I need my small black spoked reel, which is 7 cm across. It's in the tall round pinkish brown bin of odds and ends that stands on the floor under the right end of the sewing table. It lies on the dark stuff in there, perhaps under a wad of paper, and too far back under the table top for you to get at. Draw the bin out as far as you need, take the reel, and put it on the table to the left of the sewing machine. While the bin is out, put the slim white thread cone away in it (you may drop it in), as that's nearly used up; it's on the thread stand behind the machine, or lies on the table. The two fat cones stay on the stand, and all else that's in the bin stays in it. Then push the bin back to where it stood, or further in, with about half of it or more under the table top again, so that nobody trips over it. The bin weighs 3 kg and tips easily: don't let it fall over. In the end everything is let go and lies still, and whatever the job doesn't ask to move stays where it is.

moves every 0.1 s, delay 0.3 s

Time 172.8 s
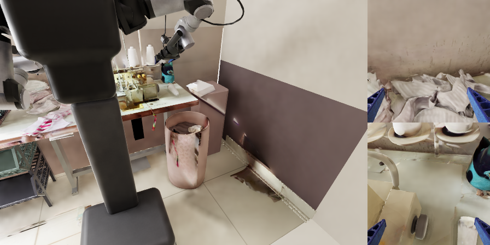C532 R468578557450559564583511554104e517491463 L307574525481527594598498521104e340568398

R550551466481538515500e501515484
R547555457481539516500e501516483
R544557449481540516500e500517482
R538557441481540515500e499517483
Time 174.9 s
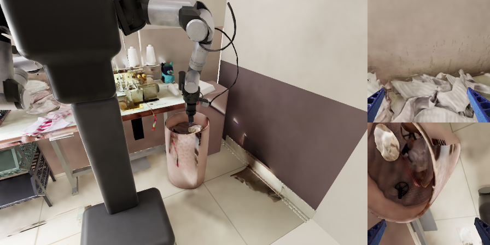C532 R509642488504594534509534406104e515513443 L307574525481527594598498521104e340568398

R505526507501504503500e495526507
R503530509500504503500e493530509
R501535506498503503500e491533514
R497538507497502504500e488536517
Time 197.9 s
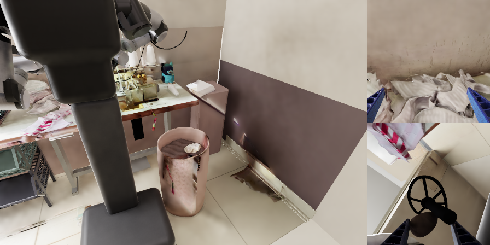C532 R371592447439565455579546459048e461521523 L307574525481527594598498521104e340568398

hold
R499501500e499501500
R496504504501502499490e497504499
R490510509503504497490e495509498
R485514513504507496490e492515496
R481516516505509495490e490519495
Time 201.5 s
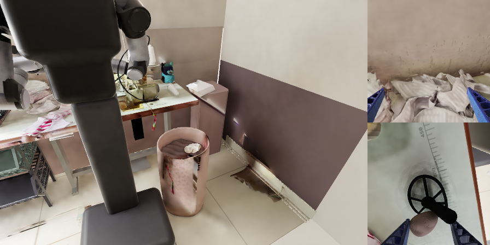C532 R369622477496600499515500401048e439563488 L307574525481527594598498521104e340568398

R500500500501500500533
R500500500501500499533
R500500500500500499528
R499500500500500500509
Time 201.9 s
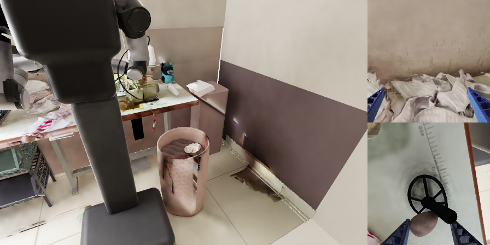C532 R369622477496600500515500401052e439563488 L307574525481527594598498521104e340568398

hold
hold
hold
hold
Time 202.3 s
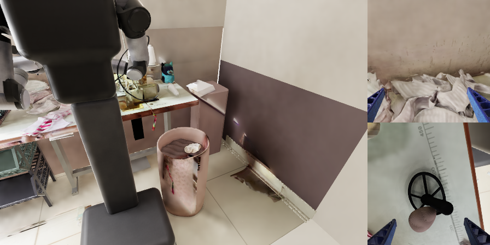C532 R369622477497600500515500401080e438562489 L307574525481527594598498521104e340568398

R500491500
R500482500
R499468498e491489518
R499460496e486475537
R499474500
R500492503
R502501501
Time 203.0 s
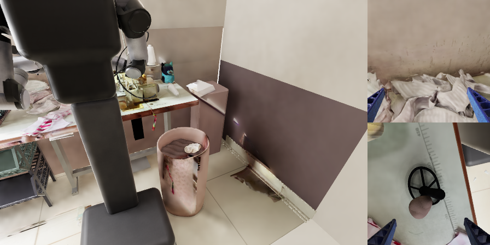C532 R369613475497600499514499401080e436560492 L307574525481527594598498521104e340568398

hold
hold
hold
R503501498e501499502
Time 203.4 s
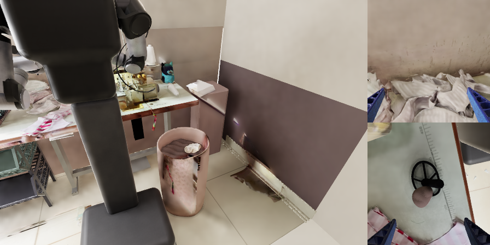C532 R369609476496600500515501401080e434556498 L307574525481527594598498521104e340568398

R510501495499498497500e501496506
R521501491497497494500e502491512
R532501490497496490500e503486518
R544501490497496487500e504481522
R555499491497496484500e505477525
R566495495498498480500e506473527
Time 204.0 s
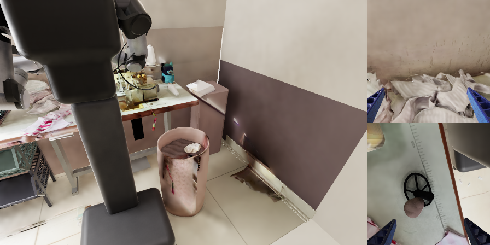C532 R378610472506600496518495402080e435552503 L307574525481527594598498521104e340568398

R573490500499500477500e506470526
R578484504500501475500e507468525
R579477507501503474500e508466523
R575471508503505475500e508466521
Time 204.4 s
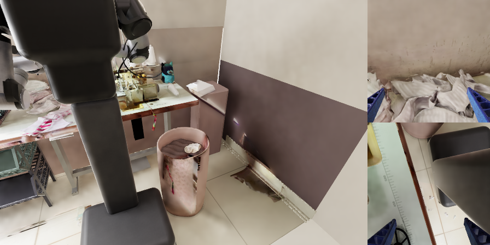C532 R404608469534594492517485403080e438542512 L307574525481527594598498521104e340568398

R567467508504507476500e508468517
R558466506504507478500e507471514
R546469505504506482500e506475510
R533475503503505487500e505482507
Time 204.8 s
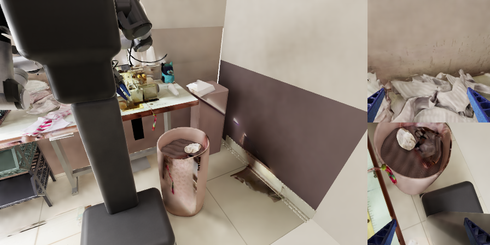C532 R432598471562578490506483402080e440531520 L307574525481527594598498521104e340568398

R519485502502503492500e503489504
R507495501501501497500e501496501
hold
hold
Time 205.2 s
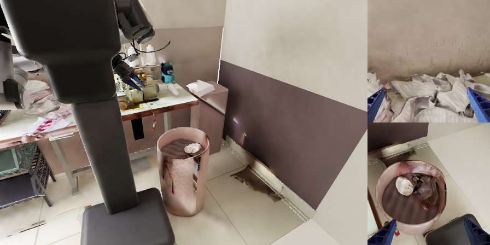C532 R450586472578562488494488401080e443522524 L307574525481527594598498521104e340568398

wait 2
R500502500e503500500
R502507503500502503500e511499501
R504515507501504506500e523496502
R507521512502505508500e532494501
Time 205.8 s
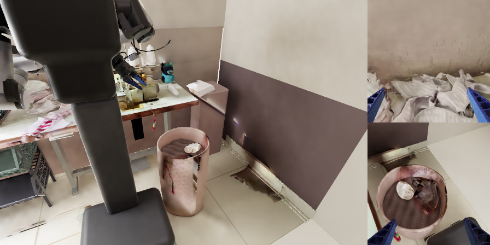C532 R451586473578561488493488401080e444521524 L307574525481527594598498521104e340568398

R510525515503506509500e539493499
R514527520504506511500e547490496
R519527524505504512500e552487492
R523525527506503511500e553484488
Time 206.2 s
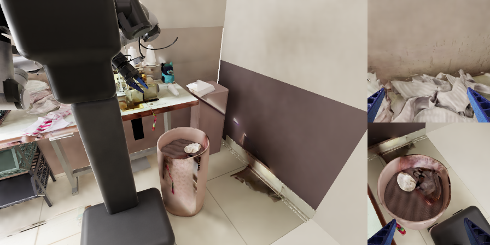C532 R453594478570570485488491401080e456519524 L307574525481527594598498521104e340568398

R528521529508502510500e553481483
R532516531509500509500e552478478
R535510529509497508500e549475474
R536504528509495506500e543473472
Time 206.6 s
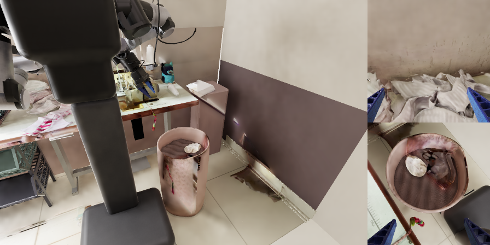C532 R460604488557581489485497401080e474513521 L307574525481527594598498521104e340568398

R537499524509495504500e537473471
R534495521509494503500e531474471
R531492516507494501500e524476473
R525491512505494500500e518480477
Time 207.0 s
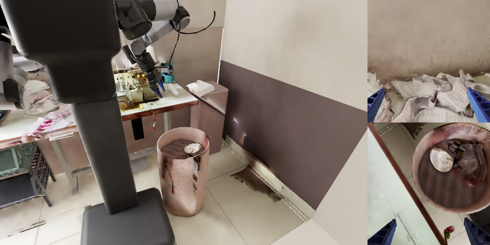C532 R473608502548588504490510401080e493503511 L307574525481527594598498521104e340568398

R519493509504495500500e512485483
R511496504502497500500e507491490
R504498501e502497496
hold
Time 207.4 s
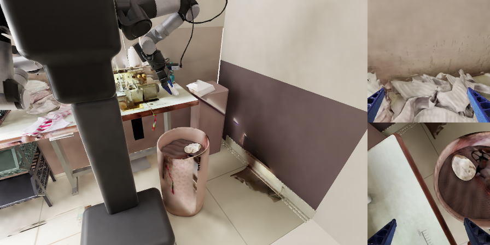C532 R486604510545587518499521402080e503494501 L307574525481527594598498521104e340568398

hold
hold
hold
R501501501500501500500e500501501
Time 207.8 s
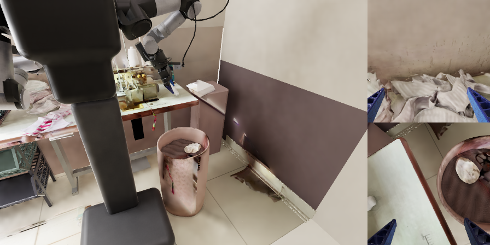C532 R487604510545587519500521402080e504492499 L307574525481527594598498521104e340568398

R505503504500503499500e499502502
R509506509499505498500e498503503
R511509514499507498500e497505505
R513511519499510498500e496506506
R513513522499513499500e495508508
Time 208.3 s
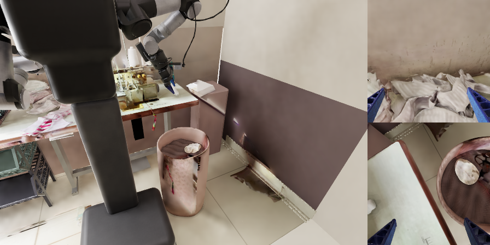C532 R489605511547587516496520402080e504493499 L307574525481527594598498521104e340568398

R511513526500516500500e494509508
R508513529500518502500e494509509
R503512533501519504500e493510509
R499511537502521506500e493510509
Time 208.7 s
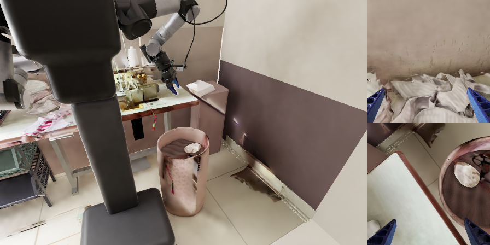C532 R494610518550586505479517404080e502495502 L307574525481527594598498521104e340568398

R493510540503522508500e492511509
R489508543505522510500e492511509
R485506545506522512500e493511508
R484503547507522513500e493510507
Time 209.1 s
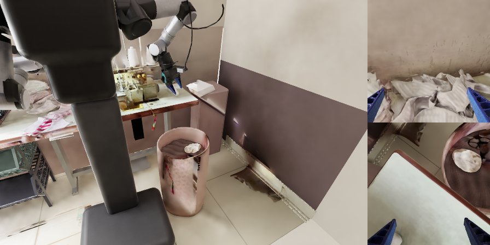C532 R493614531542590491450515415080e499499505 L307574525481527594598498521104e340568398

R483501549508522513500e493510507
R484498548508520513500e493509506
R486496544508518512500e494508505
R490494540508516511500e495506504
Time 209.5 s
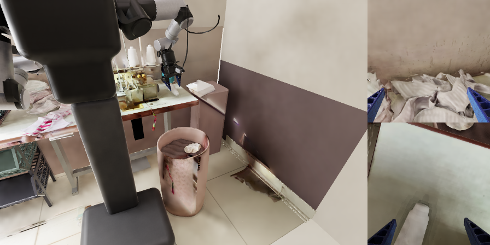C532 R486616547524597489427510433080e497503508 L307574525481527594598498521104e340568398

R492494533507512509500e496505503
R496495525505509506500e497505502
R496497515503505504500e498504501
R498499506e499501501
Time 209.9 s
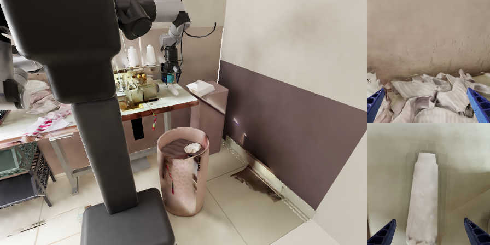C532 R481614565503600497411502455080e494506510 L307574525481527594598498521104e340568398

hold
hold
hold
hold
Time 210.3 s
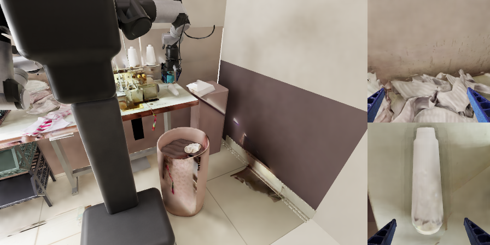C532 R480613569500600500409500459080e493507510 L307574525481527594598498521104e340568398

R502516497500501500500e497508501
R507544489499502499500e493522502
R510551482498502499500e492527501
R508528488e496514500
R505506498
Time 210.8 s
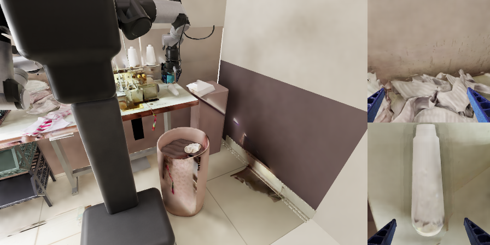C532 R480620568500600501408500460080e493509511 L307574525481527594598498521104e340568398

hold
hold
hold
R500500500500500500460
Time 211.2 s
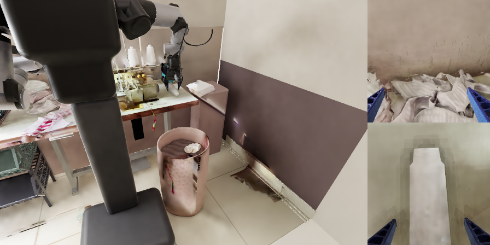C532 R482627565500600499408500461080e491514511 L307574525481527594598498521104e340568398

R500500500500500500460
R500500500500500500460
R500500500500500500460
R500500500500500500460
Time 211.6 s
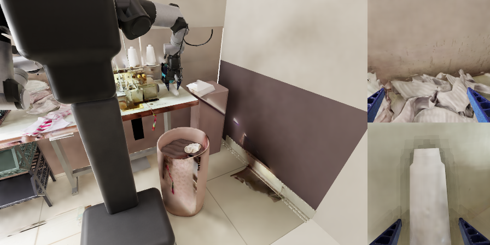C532 R482627565500600499408500461058e491514511 L307574525481527594598498521104e340568398

R500500500500500500460
R500500500500500500460
hold
hold
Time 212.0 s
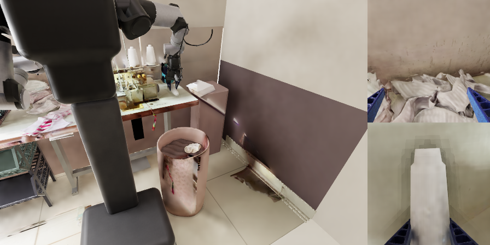C532 R482627565500600499408500461042e492514511 L307574525481527594598498521104e340568398

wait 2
R501489492
R503478485
R505472482
R502472482
R501484489
R500495496
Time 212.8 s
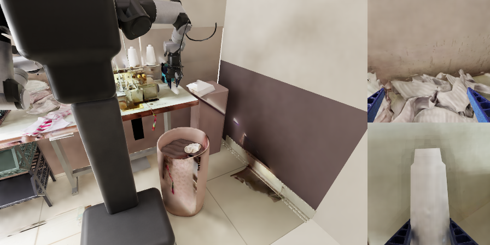C532 R484620561500600499408500462042e496508508 L307574525481527594598498521104e340568398

hold
hold
hold
hold
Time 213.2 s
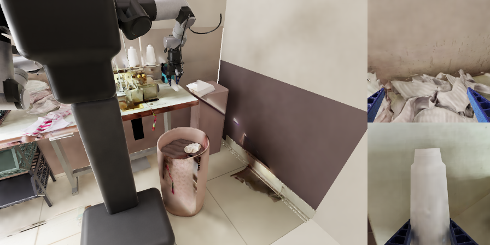C532 R484616558500600499408500461042e499502506 L307574525481527594598498521104e340568398

R503500496500499499490e501498499
R510501487498495498490e504495495
R519502474496490498490e508492491
R528502460494487498490e511487486
R534502449493484497490e513483483
R536500441492482497490e513481481
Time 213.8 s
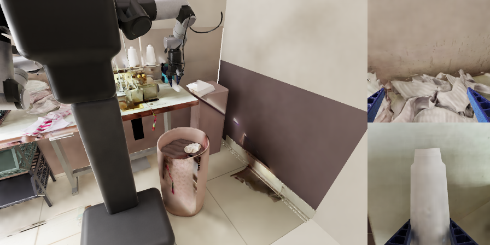C532 R486616555502600498410501456042e500501504 L307574525481527594598498521104e340568398

R534497435491482499490e512479479
R532494433490482500490e510478479
R528492434490484500490e508478481
R523491440491486501490e505480483
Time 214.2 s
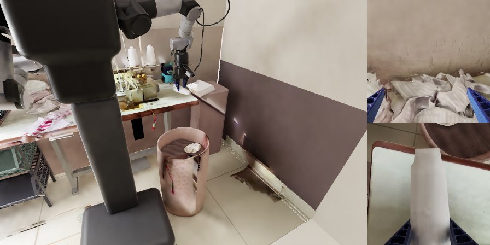C532 R500616534507599489424498435042e505494498 L307574525481527594598498521104e340568398

R517491448493488502490e504482485
R512492460495492501490e502486488
R506494475496496501490e501491493
R502497491e500497498
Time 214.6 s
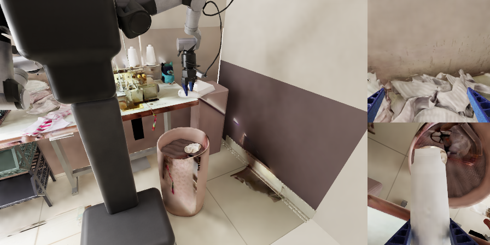C532 R511613507510597478443487419042e508485490 L307574525481527594598498521104e340568398

R501499498
hold
hold
hold
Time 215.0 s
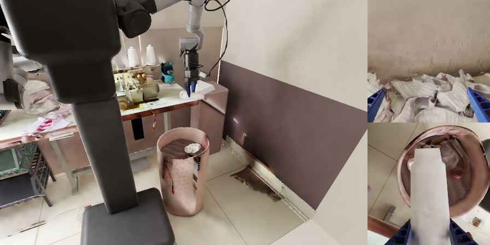C532 R513611500509596475446484417042e508482487 L307574525481527594598498521104e340568398

R501504500e500502501
R501515500501499500490e500511506
R501531497501497501490e500524511
R503546491500496502490e500536515
R505558486500495501490e498547516
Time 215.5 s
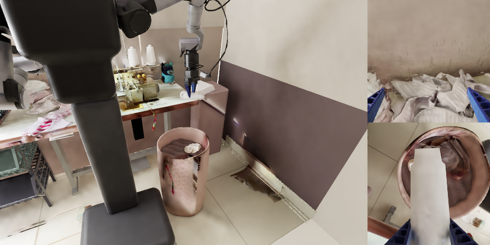C532 R513613501510597476446485417042e508484488 L307574525481527594598498521104e340568398

R505567481501494501490e495556513
R503572474501491501490e492562508
R502573467502490500490e488565502
R497572463503488501490e484566495
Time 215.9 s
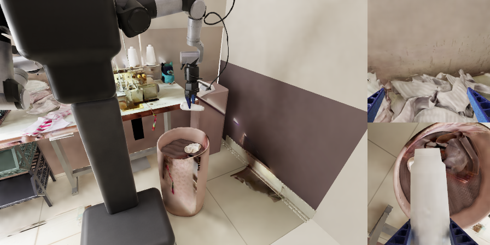C532 R513636497508597479454485413042e507503493 L307574525481527594598498521104e340568398

R492568460503486501490e481565489
R487561460503486501490e478560483
R481552462504486502490e477553479
R478543467505486503490e478544477
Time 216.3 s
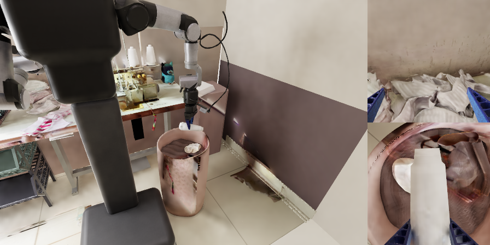C532 R511666484510598485469489405042e501528492 L307574525481527594598498521104e340568398

R479533472504488503490e481535478
R481524480503492503490e485525482
R488514488502495502490e490514489
R497505495e496505496
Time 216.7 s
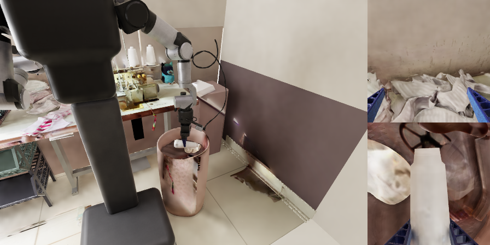C532 R502684471507599493488494401042e493546486 L307574525481527594598498521104e340568398

hold
hold
hold
hold
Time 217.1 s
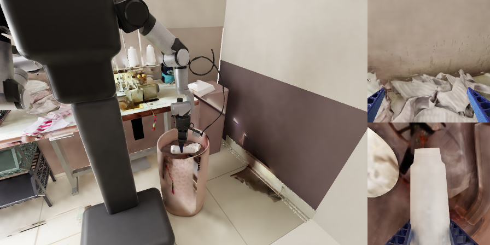C532 R499687467506600495492495400042e490551482 L307574525481527594598498521104e340568398

R499500500500500500516
R499500500500500500516
R499500500500500500514
hold
hold
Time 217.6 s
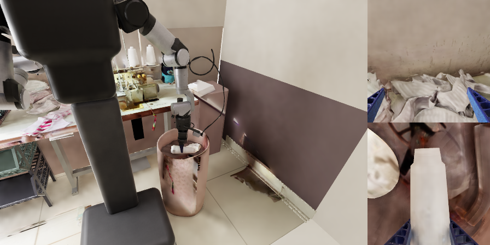C532 R499687468506600495493496400054e490551482 L307574525481527594598498521104e340568398

hold
hold
hold
hold
R500491500
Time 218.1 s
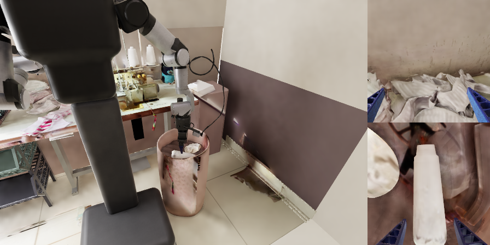C532 R499687468506600495493496400056e490550483 L307574525481527594598498521104e340568398

R500482500
R503474481502499499500
R502471461504498499500
R501469446502499500500
R503468449503499500500
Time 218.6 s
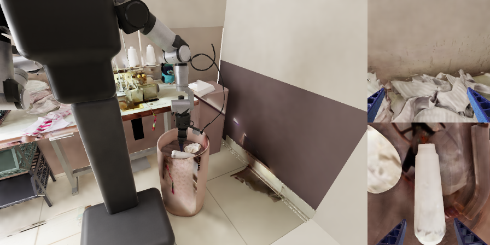C532 R499683468507600497494498400056e492547485 L307574525481527594598498521104e340568398

R504468451503499499500
R504468448503499499500e521486469
R502481469e514490477
R503494489
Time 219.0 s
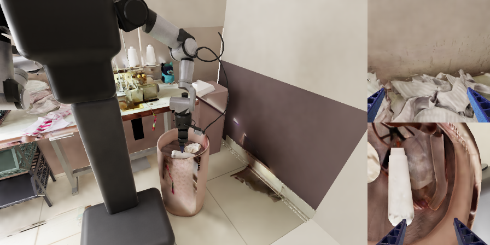C532 R500671450507600503497504400056e500541480 L307574525481527594598498521104e340568398

R500501506
R502500502
R502500502
R502500502
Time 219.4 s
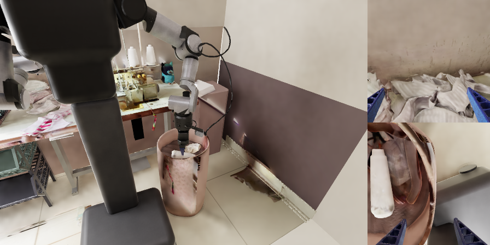C532 R500664439508600505498505400056e505538473 L307574525481527594598498521104e340568398

R502500501
hold
hold
hold
hold
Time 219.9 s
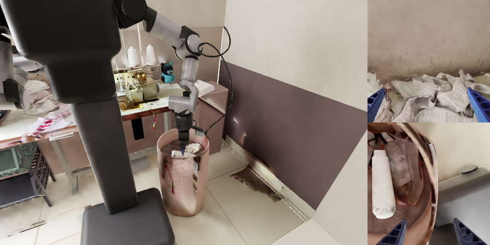C532 R501664439508600506498506400056e504539473 L307574525481527594598498521104e340568398

R500503500e499502499
R500511500500500501500e496508496
R499522500e491516492
R499530500500499502500e486522488
R500534501e483525485
R502534501e481525484
R502531501e480523483
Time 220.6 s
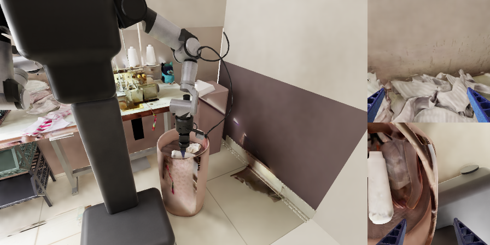C532 R501672439506600505497506400056e501544470 L307574525481527594598498521104e340568398

R502526502500500498500e481519485
R502520501e485514488
R500512502e490509492
R501504500e496503497
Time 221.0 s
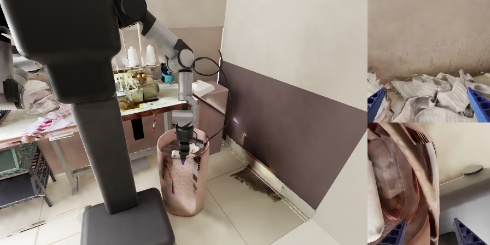C532 R501683439506600505498505400056e495551465 L307574525481527594598498521104e340568398

hold
R498501499
R498501499
R498501499
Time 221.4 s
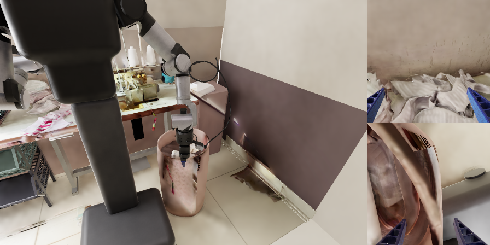C532 R502687440507600505497506400056e491555462 L307574525481527594598498521104e340568398

hold
R499500501500500500471
R499500502500500500471
R500500504500500500482
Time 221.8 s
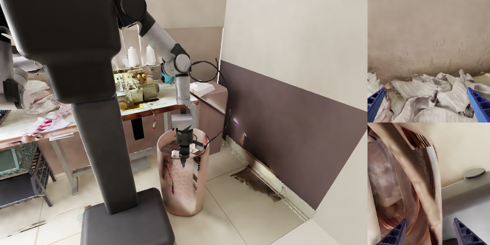C532 R501688440507600505497506400056e491555462 L307574525481527594598498521104e340568398

R501500505
R502499505e507494493
R501499505e508494490
R503499506502502500500
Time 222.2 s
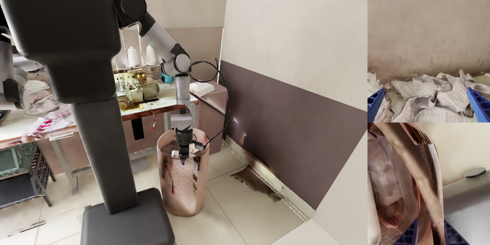C532 R501688441507600505497506400028e491555462 L307574525481527594598498521104e340568398

R502500507
R502499510
R502499513
R502498518503500500500
